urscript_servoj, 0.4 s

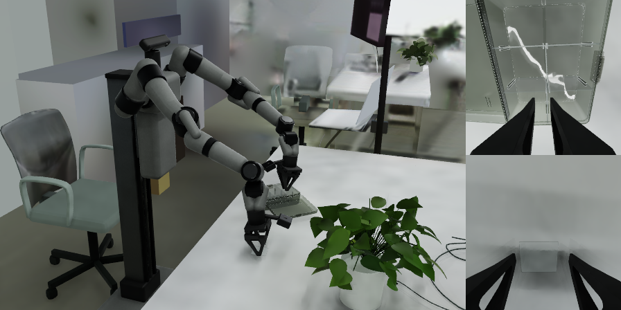R joints -50 19 -31 -31 26 58 -24, 532 -353 19, 15 0 -99, 10 -99 2, 68. L joints -56 16 -62 -58 -25 -18 -71, 516 45 61, -7 -9 -99, -66 75 -2, 19. Camera 904 -1660 829, -32 88 -34, 94 34 0
servoj([-0.8813, 0.3363, -0.5423, -0.5334, 0.4498, 1.0204, -0.4173]) # right
rq_move(64) # right
servoj([-0.9806, 0.2714, -1.0802, -1.0063, -0.4418, -0.3106, -1.2462]) # left
rq_move(200) # left

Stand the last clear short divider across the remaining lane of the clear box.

servoj([-0.8745, 0.3256, -0.5046, -0.5402, 0.3979, 1.0372, -0.4370]) # right
rq_move(61) # right
servoj([-1.0806, 0.3514, -1.0999, -1.1271, -0.3312, -0.2556, -1.3283]) # left
rq_move(197) # left
